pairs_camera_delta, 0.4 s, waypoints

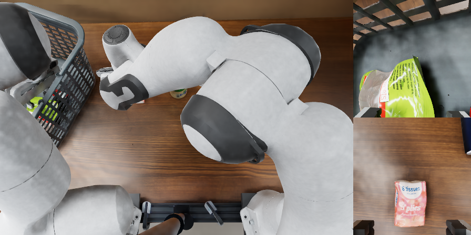R -148 -113 905, 2 34 94, 100 -9 2, 68. L -484 -65 897, -18 69 70, 38 -60 70, 59. Camera 902, -2 -32 -95

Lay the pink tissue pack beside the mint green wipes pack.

R: position x=-3 y=+5 z=+37 rotation rx=+1.1 ry=+0.9 rz=+1.0 grip=+1 | L: position x=+7 y=-37 z=-65 rotation rx=+0.3 ry=-0.1 rz=+0.1 grip=-1
